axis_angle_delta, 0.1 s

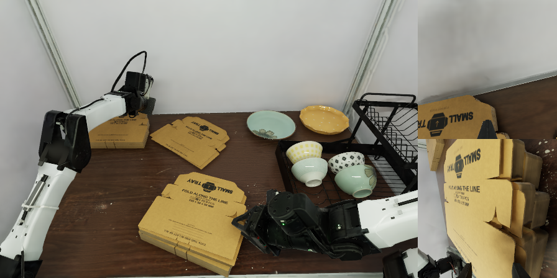R 139 -83 95, 46 66 -59, -21 -57 -80, 39. L 686 255 105, 83 7 -56, -13 -94 -30, 0. Camera -191 -15 654, 76 1 -65, 0 -100 -2

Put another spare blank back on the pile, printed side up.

right position: -0.1 -0.8 -1.0; rotation: -0.91 0.42 0.00 8.6; gripper: 4.1
left position: 0.0 0.0 0.0
